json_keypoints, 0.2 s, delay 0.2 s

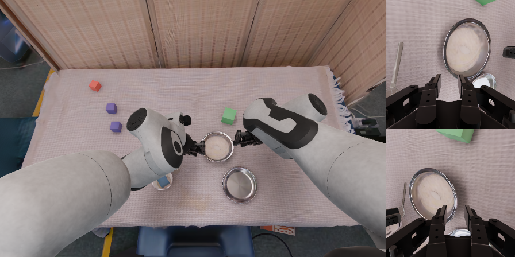R 517 -243 92, -1 42 -91, 1 -91 -42, 28. L 475 -80 93, 1 -49 -87, 0 -87 49, 28. Camera 245 -70 858, 39 1 -92, 3 -100 0
{"right": {"points": [518.2, -292.5, 200.9, 516.2, -220.8, 101.8, 516.9, -264.6, 81.8]}, "left": {"points": [474.6, -21.6, 197.4, 475.4, -101.2, 104.5, 475.4, -59.5, 81.0]}}

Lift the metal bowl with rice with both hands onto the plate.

{"right": {"points": [521.8, -293.8, 200.6, 519.9, -221.6, 101.8, 520.9, -265.4, 81.6]}, "left": {"points": [502.7, -25.5, 197.2, 504.0, -100.0, 100.1, 503.0, -56.7, 78.9]}}
